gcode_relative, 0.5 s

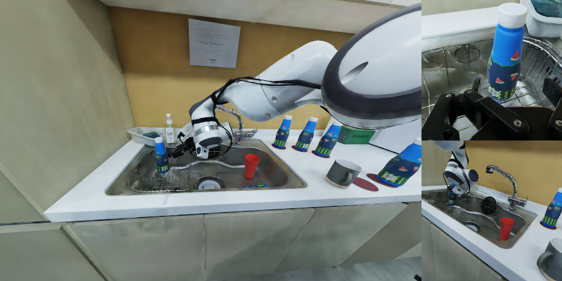R 702 507 32, 30 82 -49, 94 -35 0, 87. Camera 122 382 379, 89 -13 -43, -12 -99 5

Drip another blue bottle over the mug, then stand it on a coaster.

G91 G1 X17.3 Y51.2 Z-24.9 A0.6 B-0.2 C-0.6 S87.3
